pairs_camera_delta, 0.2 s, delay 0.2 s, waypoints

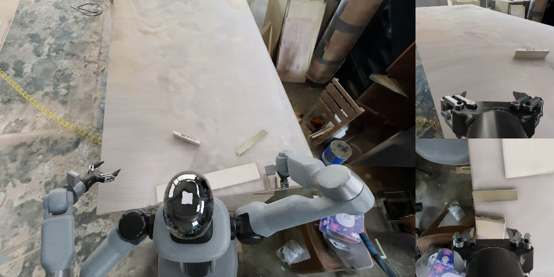R 400 235 1199, 20 45 87, -8 -88 48, 74. L -484 137 1114, 35 -37 86, 91 36 -21, 101. Camera 1996, 1 -46 -89

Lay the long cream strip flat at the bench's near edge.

R: position x=+0 y=-9 z=-18 rotation rx=-0.1 ry=-0.2 rz=-0.4 grip=+3
